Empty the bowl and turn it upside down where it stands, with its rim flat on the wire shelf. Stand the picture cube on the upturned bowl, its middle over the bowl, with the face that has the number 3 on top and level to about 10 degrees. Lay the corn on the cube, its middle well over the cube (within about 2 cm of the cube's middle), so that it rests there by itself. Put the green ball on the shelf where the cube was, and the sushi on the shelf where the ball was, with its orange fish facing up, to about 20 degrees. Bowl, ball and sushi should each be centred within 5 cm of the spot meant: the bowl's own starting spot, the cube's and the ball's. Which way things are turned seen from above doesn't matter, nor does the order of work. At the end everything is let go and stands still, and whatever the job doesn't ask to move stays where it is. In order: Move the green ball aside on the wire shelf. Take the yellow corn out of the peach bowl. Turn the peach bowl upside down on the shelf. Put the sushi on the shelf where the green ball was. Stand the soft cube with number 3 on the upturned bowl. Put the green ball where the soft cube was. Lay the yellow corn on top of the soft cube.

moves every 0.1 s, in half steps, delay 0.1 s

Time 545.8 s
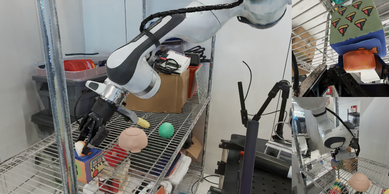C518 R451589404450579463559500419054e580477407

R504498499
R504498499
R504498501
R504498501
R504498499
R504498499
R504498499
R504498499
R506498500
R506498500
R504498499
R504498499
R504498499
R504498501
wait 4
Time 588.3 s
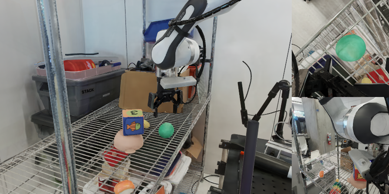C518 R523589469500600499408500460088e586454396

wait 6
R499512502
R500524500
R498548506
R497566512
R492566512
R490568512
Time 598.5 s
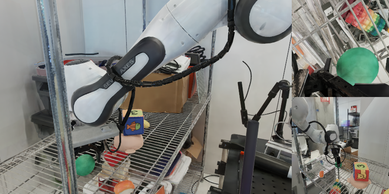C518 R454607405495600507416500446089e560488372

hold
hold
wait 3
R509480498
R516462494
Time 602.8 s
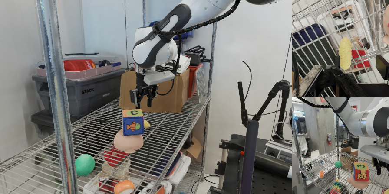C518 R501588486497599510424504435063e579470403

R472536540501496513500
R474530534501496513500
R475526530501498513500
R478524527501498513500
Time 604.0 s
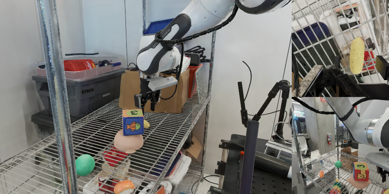C518 R504593490496599510425504434063e580474407

R475514516499498510500
R477514516499498510500
R483512516500500506500
R489508511
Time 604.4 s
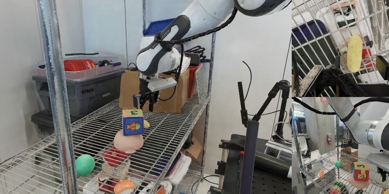C518 R502595492492599510425500434063e580476408

R493502504
R496498499
R499496496
R503496497
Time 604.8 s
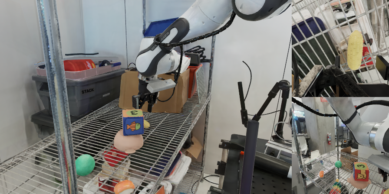C518 R501595493491599510425500434063e580478408

R503496497
R505498495
R505498495
R505498495
R505498495
R505498495
R505498495
R505498495
R505498495
R505498497
R503496497
R502496499
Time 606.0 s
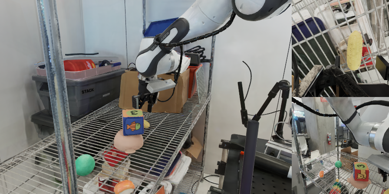C518 R501596493491599510425500434063e580478408

R502494499
R504496499
R504498499
R502498501
hold
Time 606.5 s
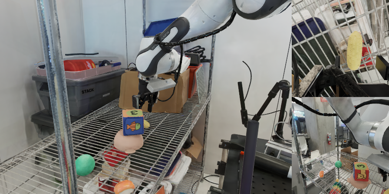C518 R501595492491599510425500434063e580477408

R488510507
R476518512501500502500
R472536517503502503500
R470552525505502505500
R472554525505504505500
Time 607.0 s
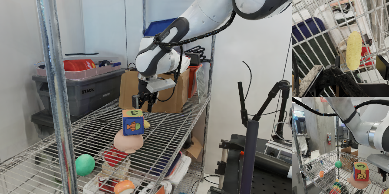C518 R500596492491599510425500434063e580479408

R474558526505502505500
R474556526505502505500
R474550526505502505500
R474546526507502506500
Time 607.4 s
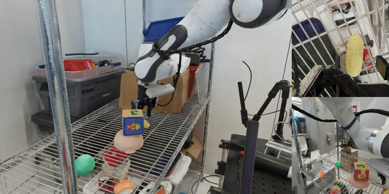C518 R500602492492599510425501434063e579483409

R477536525505502505500
R481532522505502505500
R486530519505504505500
R491530516505504505500
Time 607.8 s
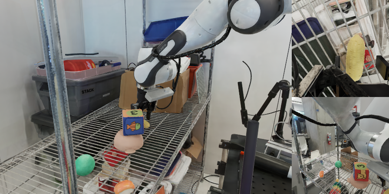C518 R499605493491599511425501434063e578486409

R494530515505502505500
R494528513505502505500
R493524510503502505500
R493520510
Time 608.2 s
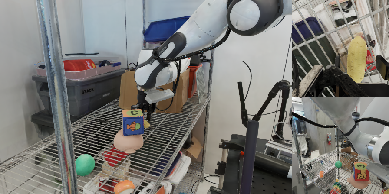C518 R500607493491599512425501434063e578487409

R492518512
R492516512
R492516512503502505460
R492516512503502505460
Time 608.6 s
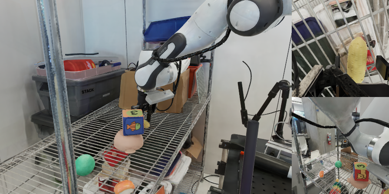C518 R499608493490599512425501434060e578488410

R493512510501502502460
R493506509501500502460
R492500506499500502461
R493498504499500502470
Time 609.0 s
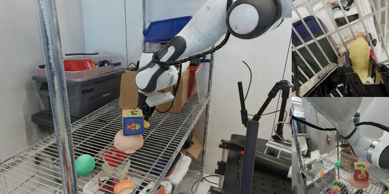C518 R499610494490599513424501435024e578489410

R496498501499500502477
R497500497498500499477
R499500496498500499477
R499500496
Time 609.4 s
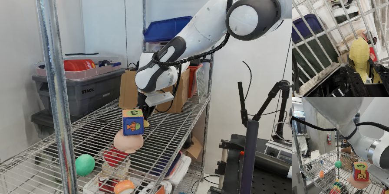C518 R498609495489598513424500435024e578490410

R502500494
R503500497
R503500497
R505500497
hold
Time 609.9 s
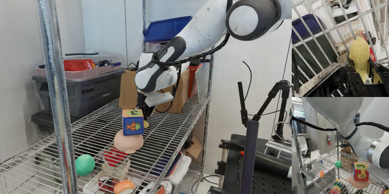C518 R498610495489599513424500435024e578490410

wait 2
R505480491
R509462482
R511432476499500498490
R514404471497500497490
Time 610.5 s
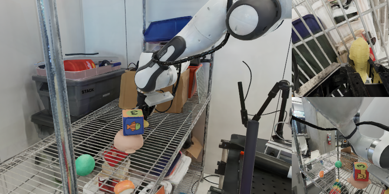C518 R498608495489599513424500435024e578487410

R513380452493500494490
R512368435492500492490
R508368413493498490490
R507374400493498488490
